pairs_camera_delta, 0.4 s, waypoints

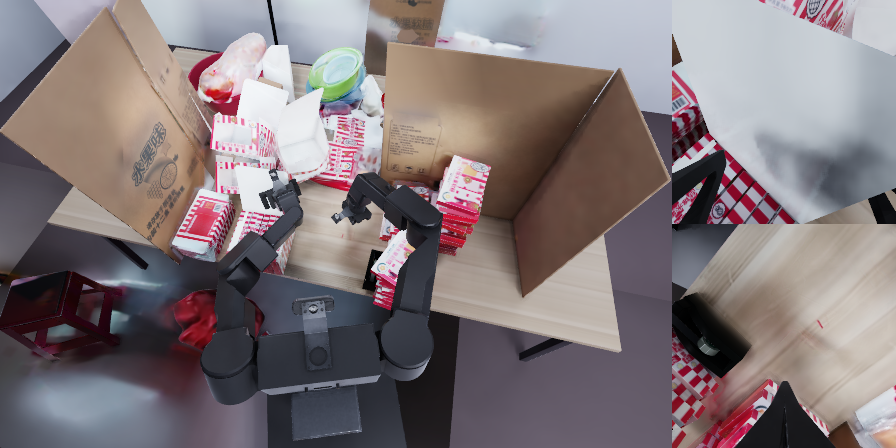R 68 -6 1368, -8 57 82, -55 -71 44, 0. L -226 -130 1374, -37 -33 87, 88 -42 21, 99. Camera 1390, -2 -50 -86

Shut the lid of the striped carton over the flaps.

R: position x=+0 y=+0 z=+0 rotation rx=+0.0 ry=+0.1 rz=+0.0 grip=+1 | L: position x=-13 y=+42 z=-37 rotation rx=-4.5 ry=+3.9 rz=+2.7 grip=+1
